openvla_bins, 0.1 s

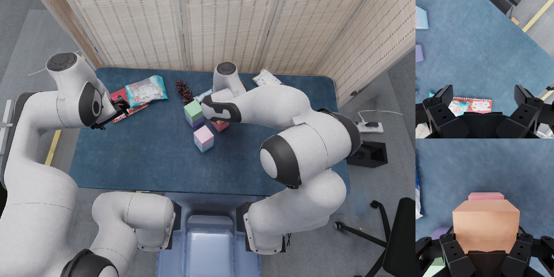R 63 -128 1099, -1 36 93, 59 76 -29, 65. L -342 -66 834, -1 35 94, -81 55 -21, 85. Camera 1123, 0 -36 -93

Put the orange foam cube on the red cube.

128 129 130 128 128 128 78 128 128 128 128 128 128 255
